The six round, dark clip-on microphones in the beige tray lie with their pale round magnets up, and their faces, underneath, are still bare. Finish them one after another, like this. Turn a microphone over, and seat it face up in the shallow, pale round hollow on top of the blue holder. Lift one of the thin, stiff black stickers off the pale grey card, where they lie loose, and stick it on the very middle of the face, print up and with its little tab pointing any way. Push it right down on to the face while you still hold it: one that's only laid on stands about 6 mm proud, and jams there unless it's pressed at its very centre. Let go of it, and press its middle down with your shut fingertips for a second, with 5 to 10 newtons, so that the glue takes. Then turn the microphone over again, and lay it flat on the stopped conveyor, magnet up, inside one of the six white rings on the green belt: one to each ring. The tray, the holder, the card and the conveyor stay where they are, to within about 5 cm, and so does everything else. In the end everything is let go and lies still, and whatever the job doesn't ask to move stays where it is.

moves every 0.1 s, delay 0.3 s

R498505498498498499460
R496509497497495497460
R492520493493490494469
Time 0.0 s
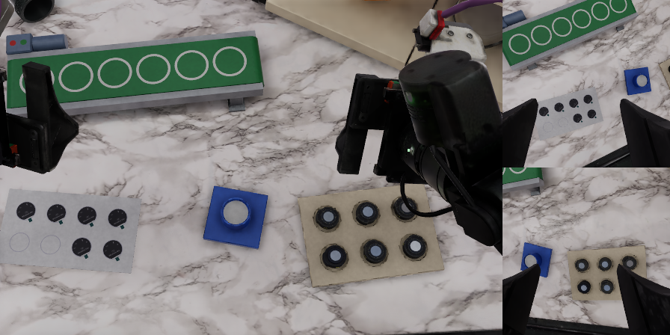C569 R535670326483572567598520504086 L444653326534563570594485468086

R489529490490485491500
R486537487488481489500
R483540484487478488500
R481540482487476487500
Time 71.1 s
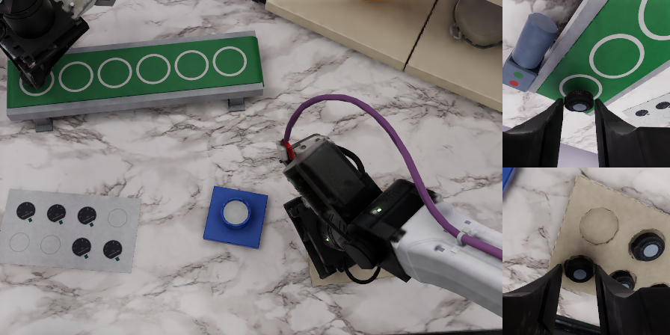C569 R526712304485595528587499549033 L426700362502600505570502428041

R499489502500500500489 L503494498499500499500
R499482502499500504490 L510482492502502493500
R498475503497501508490 L518471488506505487500
R498474502497501508490 L518471487506505487500
R495471505497502513490 L524470485509505484500
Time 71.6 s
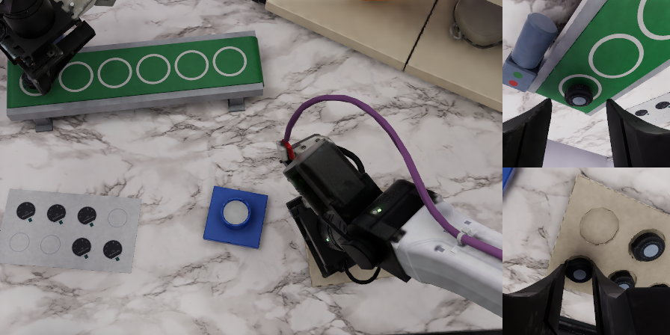C569 R526712304485595528587499549030 L426700362503600504570501428055

R493471505496502518490 L529478485510506482500
R492474504496501518490 L528491483506506484500
R492474504495502520490 L533492484508507482500
R490475501495501521490 L539491486510507481500
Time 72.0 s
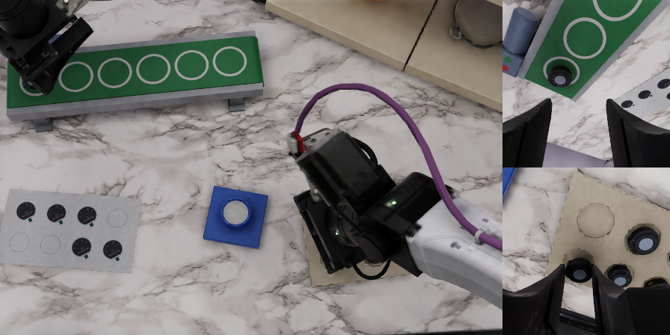C569 R526709304480595525588506547030 L431690356515598510567497425055

R489478500495500520490 L536494486509507482500
R489477501495501521490 L540492486511507481500
R488478501495501523490 L544491487512508479500
R489480501495501521490 L539496487510507482500
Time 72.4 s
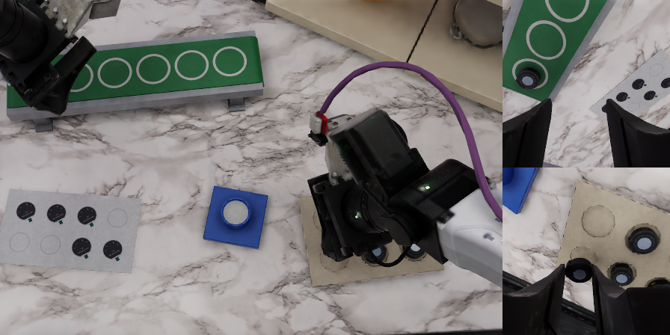C569 R526704306466592522588522542030 L438687348530594514563492422055

R488479501495501522490 L541495486510507480500
R486477503495501524490 L543495486511507479500
R486479502496501522490 L539497487509506481500
R486478503496501523490 L542495486509506479500
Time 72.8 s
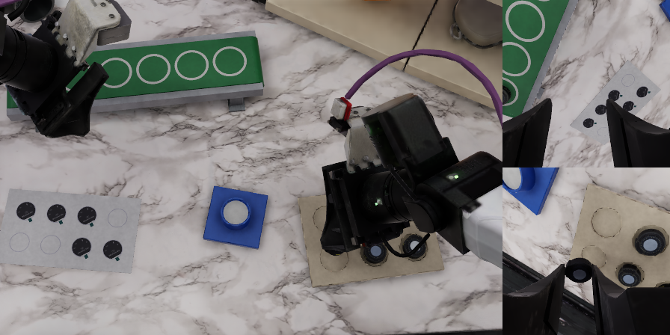C569 R525701306453586518584539537030 L447685341545587520556490418055

R484476503496501525490 L544493487510506478500
R486477503497500523490 L539496487508505480500
R486477504496501524490 L542495485508506479500
R485477505496501525490 L544492486509506477500
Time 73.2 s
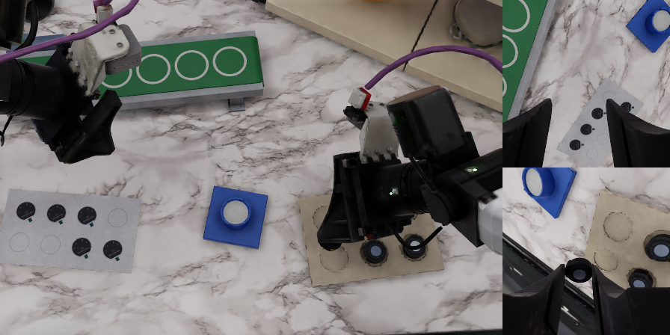C569 R524699307440578515578554531030 L456684334559577524549490413055

R486479504496500522490 L539495487508506480500
R486479505496501523490 L542493485508506479500
R485479505495501524490 L544490487510507477500
R487482504495500522490 L540492488508506480500
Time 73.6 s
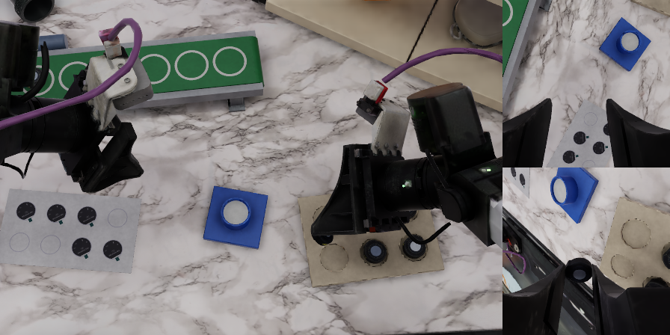C569 R521695308427567514568569524030 L466684327572564526542489410055

R487482505495501523490 L542490487508507478500
R486480507495501525490 L544487489510507477500
R488481505496500522490 L539489489508506480500
R488479507496500523490 L542488488509506479500
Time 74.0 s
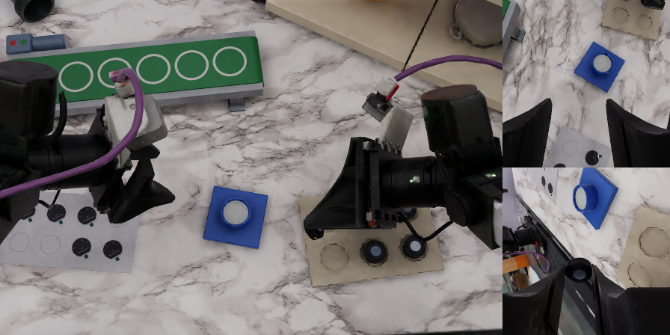C569 R519693309417554514556581517030 L476685320583549525535490407055

R487477508497500524490 L545483490511506477500
R489478507498500522490 L539485492510505479500
R489479507498500523490 L540488493509505480500
R490476508499501523490 L536488498508504481500
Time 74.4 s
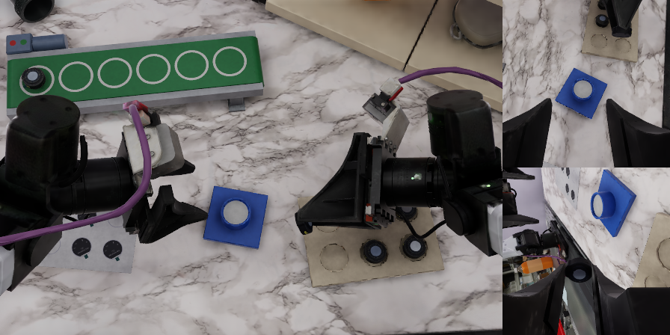C569 R516691311410540514542590509030 L486684315591533523527492404055

R491476508500500522490 L534489499508503482500
R490475508500501523490 L530490500507502484500
R489473508501501523490 L525489504506501485500
R491474506502500521490 L519489506505499488500
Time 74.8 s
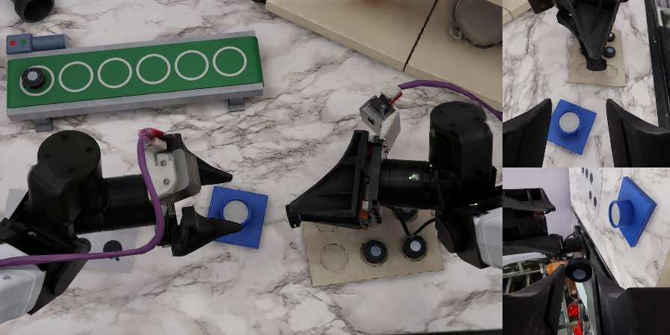C569 R513690312405525516526597500030 L497684311597517518519495402055

R493475502503499516490 L516492506503498491500
R495475499506498511490 L514493506502498494500
R496479497507497507490 L514495507501497495500
R497486497506497504490 L513499508500497497500
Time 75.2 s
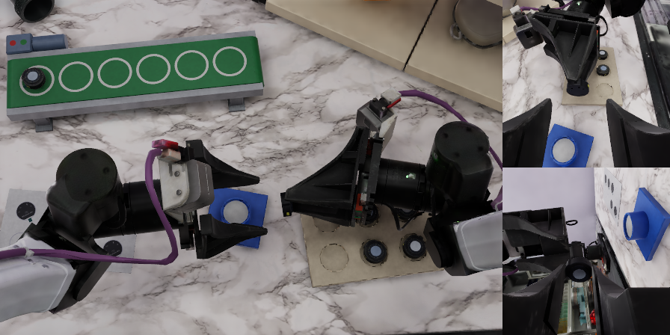C569 R511689315403510520508599492030 L504683310599506514514499401055

R497492497504497502490 L514499510499497497500
R497495496503497501490 L515497510500497498500
R497496497503497501490 L513496511500497497500
R498497498502498500490 L510497509500497498500
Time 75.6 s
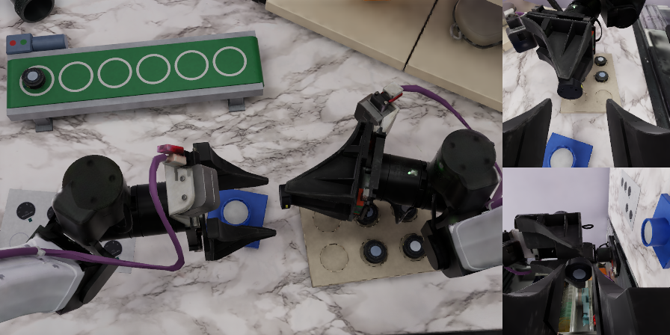C569 R510685316402503521502600495030 L506682310599503513513500401055

R499498500 L507500509499497498500
L506500509499496498500
R500499502 L506500509499497498500
R500499502 L506500508499497498500
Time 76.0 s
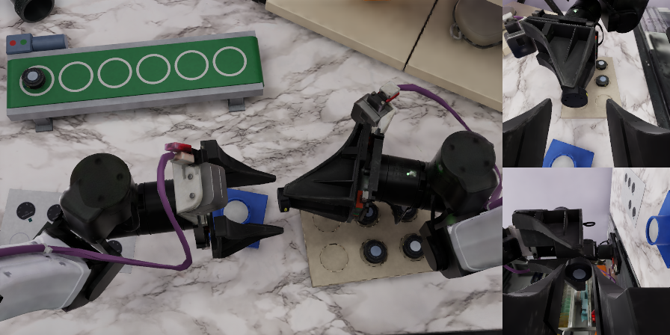C569 R510684315402501518501600497030 L508681310599502513513501401055

R500499502 L506500507499497498500
R500499502 L504498504
R500499502 L502496502
R500498502 L500497502
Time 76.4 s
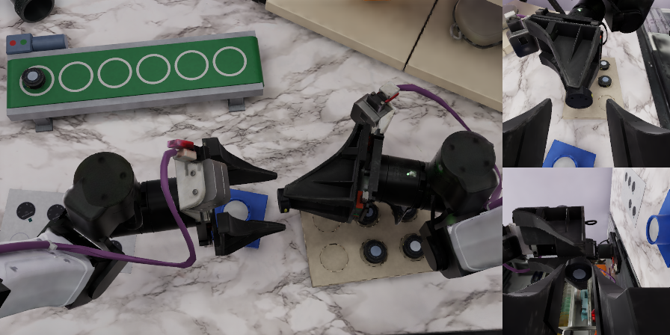C569 R510684315402501518501600497030 L509682312599502515515500401055

R500498502
R500498501
R500498501
R500498500
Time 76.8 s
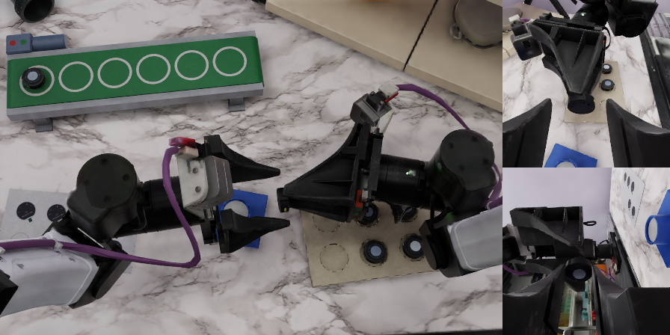C569 R510684315402502518501600496030 L509681313599501517517499401055

R500498500
hold
hold
hold
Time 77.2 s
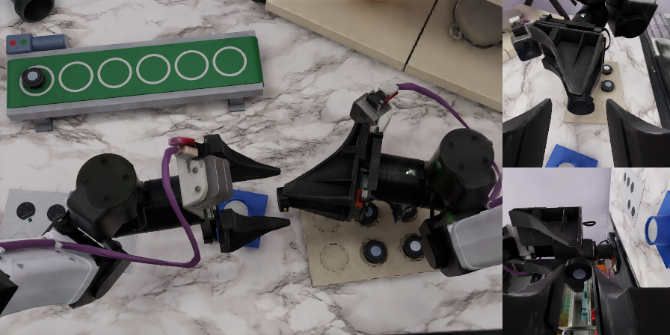C569 R510684315402502518501600497030 L510681313599500517517499401055

hold
L500501499500501501460
L500501499500501501460
L500501499500501501460
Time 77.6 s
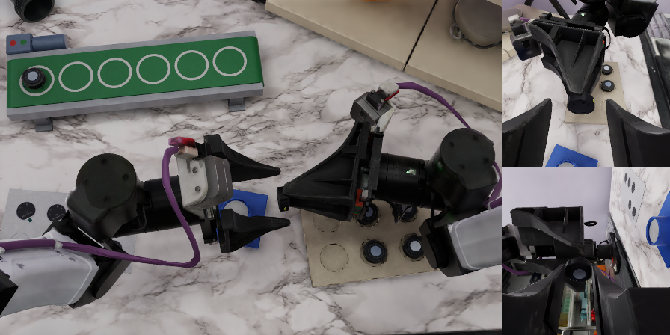C569 R510684315402502518501600497030 L510681313599500517517499401055

L500501499500500501472
L500501500500500501472
L500501500500500501472
hold
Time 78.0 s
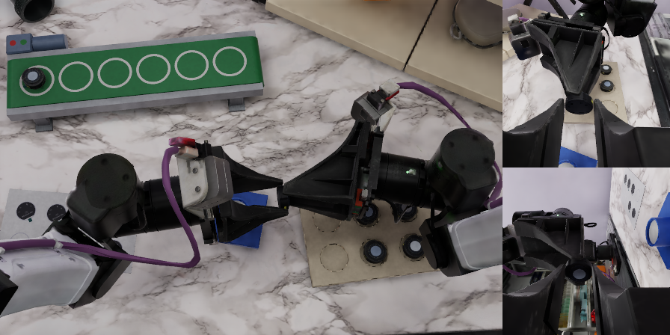C569 R510684315402502519501600497030 L510681312599500516516499401028

hold
hold
hold
hold
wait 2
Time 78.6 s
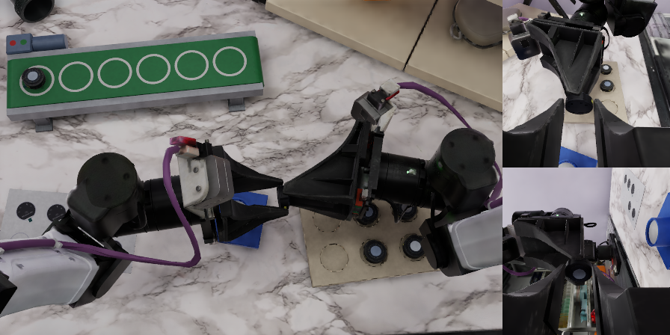C569 R510684315402502519501600497030 L510681312599501516516499401028

R500500499500499500515
R500500499500499500515
R500500499500499500513
L500497499
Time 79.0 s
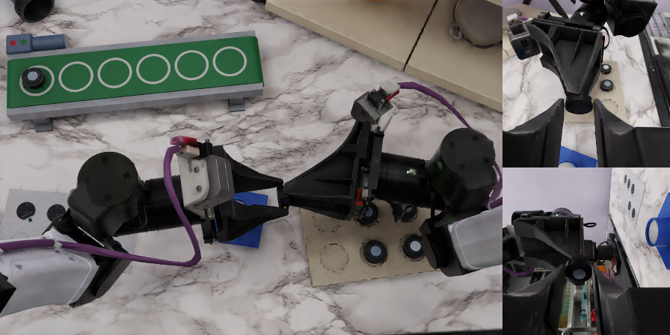C569 R510684315402502519501600498030 L510681312599501516516499401028

L500496500
L500495500
L500496500
R505500502 L501496500
